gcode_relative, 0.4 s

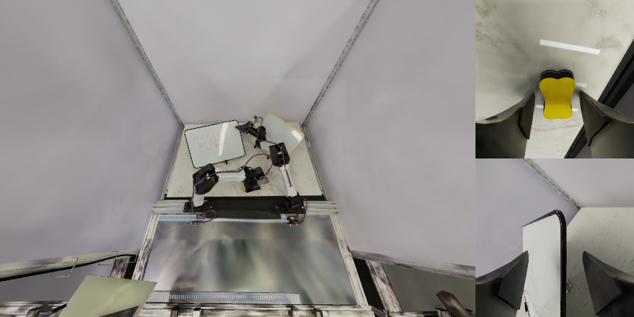R 581 36 160, 53 82 24, 61 -17 -77, 70. L 138 -35 16, 4 -23 -97, -98 -21 1, 59. Camera -165 16 949, 50 2 -86, 1 -100 -2

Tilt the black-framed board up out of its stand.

T1 G91 G1 X6.6 Y10.9 Z2.9 A1.9 B0.5 C1.4 S58.8
T2 G91 G1 X0.1 Y0.2 Z0.2 A0.0 B0.0 C0.0 S58.0
